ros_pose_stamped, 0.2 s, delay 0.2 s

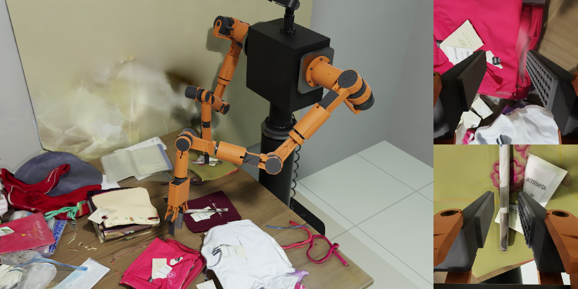R 261 -185 37, 0 1 -100, -52 -85 -1, 25. L 648 206 125, 21 12 -97, -85 -46 -24, 41. Camera 1211 1300 1321, -46 -68 -56, -83 56 0
right_pose: {position: {x: 0.2609, y: -0.1846, z: 0.0368}, orientation: {x: -0.962, y: 0.273, z: 0.000, w: 0.003}}
right_gripper: {position: 0.0247}
left_pose: {position: {x: 0.6480, y: 0.2062, z: 0.1252}, orientation: {x: -0.852, y: 0.509, z: -0.063, w: 0.106}}
left_gripper: {position: 0.0413}

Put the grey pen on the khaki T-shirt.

right_pose: {position: {x: 0.2598, y: -0.1859, z: 0.0590}, orientation: {x: -0.963, y: 0.271, z: 0.000, w: 0.002}}
right_gripper: {position: 0.0344}
left_pose: {position: {x: 0.6482, y: 0.2060, z: 0.1251}, orientation: {x: -0.852, y: 0.509, z: -0.063, w: 0.106}}
left_gripper: {position: 0.0425}
